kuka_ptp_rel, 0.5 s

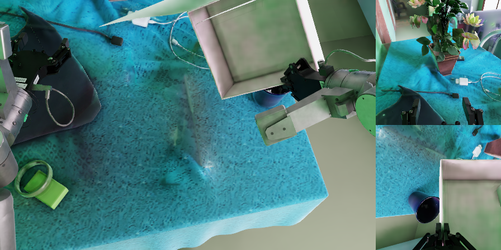R joints 74 68 -66 -112 -9 12 65, 497 -223 246, 55 24 -80, 70 39 60, 3. L joints -11 10 1 -116 -10 52 -4, 576 228 251, 95 -14 -26, -15 -99 1, 70. Camera 149 3 852, 39 -6 -92, -2 -100 5

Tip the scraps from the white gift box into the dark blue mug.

R: PTP_REL {A1 -1.98, A2 -4.57, A3 0.07, A4 1.24, A5 8.75, A6 6.54, A7 2.81}
R: GRIP(0.0)
